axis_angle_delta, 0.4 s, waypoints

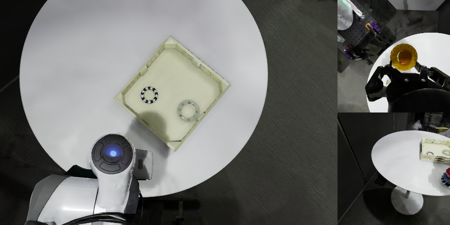R 414 72 172, -19 16 -97, 71 70 -2, 77. Camera 496 -78 963, 12 0 -99, 4 -100 0

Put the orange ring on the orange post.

position: -0.3 0.3 -3.5; rotation: 0.96 -0.10 0.27 1.8; gripper: 3.7
